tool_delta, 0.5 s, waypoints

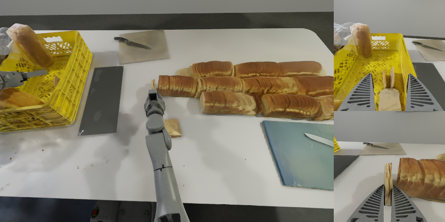R -90 674 517, -10 47 88, 99 0 11, 17. L -633 479 502, -7 59 80, 100 0 9, 93. Camera 721, -2 86 51, 100 3 0

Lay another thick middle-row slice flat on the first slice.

R500500500500499500495 L500500500500500500502
